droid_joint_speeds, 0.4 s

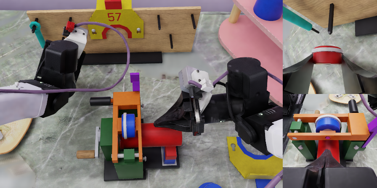R joints 21 85 41 17 -70 -26, 253 -44 166, -5 99 -16, 100 5 -1, 0. L joints -21 108 57 19 -35 15, 469 241 86, 86 28 -43, 4 -86 -50, 52. Camera 5 -10 706, 51 1 -86, 1 -100 -1

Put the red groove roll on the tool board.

[0.00, 0.00, 0.00, 0.00, 0.00, 0.00, 1.00, 0.02, 0.05, 0.10, 0.00, 0.01, -0.01, 0.54]
